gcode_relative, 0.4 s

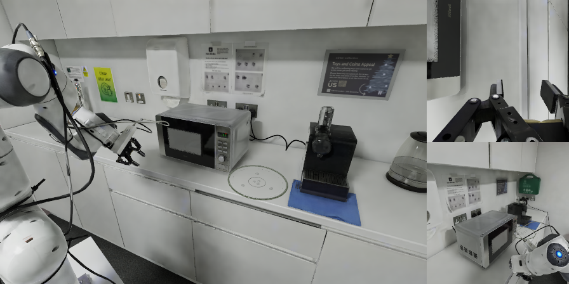R 457 324 82, 60 -13 -79, -80 -23 -56, 49. Camera 38 -539 580, 67 61 -42, 67 -74 -1

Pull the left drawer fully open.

G91 G1 X-18.7 Y32.9 Z-39.9 A4.2 B-5.1 C4.5 S49.4
